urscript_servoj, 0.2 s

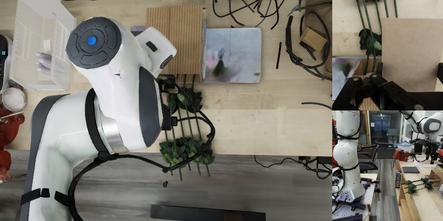R joints 17 13 -5 -112 2 127 12, 595 130 221, 2 1 -100, 2 100 1, 79. Camera 469 -8 865, 12 15 -98, 2 -99 -15
servoj([0.2968, 0.2251, -0.0889, -1.9477, 0.0301, 2.2101, 0.2051])
rq_move(25)

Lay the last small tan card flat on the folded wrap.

servoj([0.2302, 0.5318, -0.1027, -1.5532, 0.0606, 2.0986, 0.1249])
rq_move(33)
